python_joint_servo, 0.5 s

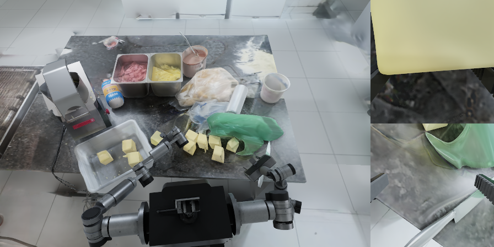R joints 115 -60 -73 -139 44 130 -18, 317 -399 117, 56 1 -83, 48 -82 31, 92. L joints -142 -119 147 -36 -3 94 -101, 560 128 27, 30 33 -89, 72 -69 -1, 69. Camera -150 2 1313, 55 -2 -83, -9 -100 -3
right.servo_j([2.007, -1.046, -1.270, -2.427, 0.763, 2.265, -0.322])
right.gripper.move(0.092)
left.servo_j([-2.471, -2.082, 2.558, -0.626, -0.052, 1.637, -1.766])
left.gripper.move(0.069)

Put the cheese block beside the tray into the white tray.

left.servo_j([-2.446, -2.066, 2.573, -0.692, -0.044, 1.644, -1.712])
left.gripper.move(0.029)
